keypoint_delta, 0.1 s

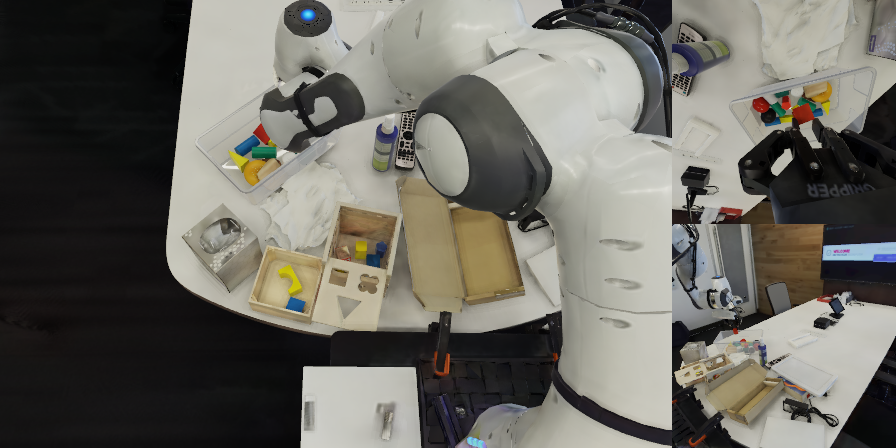R -85 795 645, -14 96 24, -87 -1 -48, 28. Camera 1008, 1 89 45, 100 -1 0

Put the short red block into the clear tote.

R489503532462494501514496523
